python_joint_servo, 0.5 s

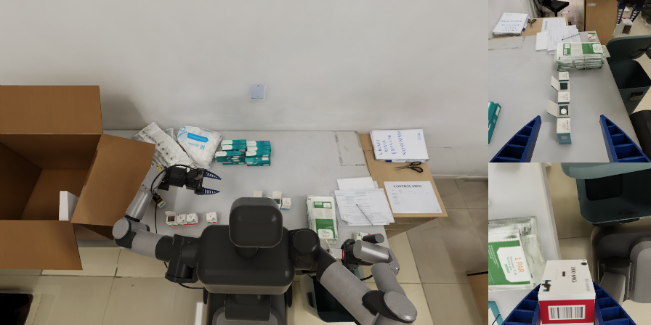R joints 98 -59 -57 -138 -95 46 -10, 47 -449 198, 13 2 -99, -99 11 -13, 41. L joints -25 69 -8 -102 -46 -76 -18, 326 137 362, -5 -93 -38, -100 6 0, 59. Camera -138 -5 1429, 48 1 -88, 1 -100 -1
right.servo_j([1.716, -1.026, -0.994, -2.407, -1.662, 0.795, -0.171])
right.gripper.move(0.041)
left.servo_j([-0.432, 1.209, -0.133, -1.789, -0.802, -1.326, -0.306])
left.gripper.move(0.059)

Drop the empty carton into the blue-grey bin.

right.servo_j([1.694, -0.941, -0.754, -2.297, -1.538, 0.678, -0.347])
right.gripper.move(0.037)
left.gripper.move(0.060)
